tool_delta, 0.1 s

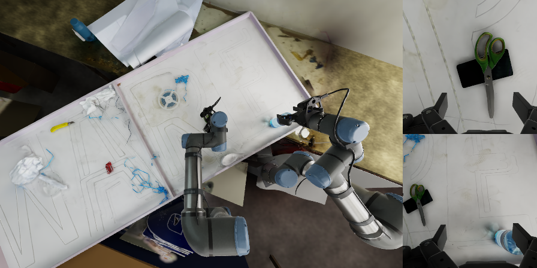R 421 737 190, -21 88 43, 90 0 43, 87. L 65 988 171, -6 99 9, 77 -1 63, 87. Camera 1149, -1 99 11, 100 1 0

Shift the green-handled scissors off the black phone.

L499512510500498499500
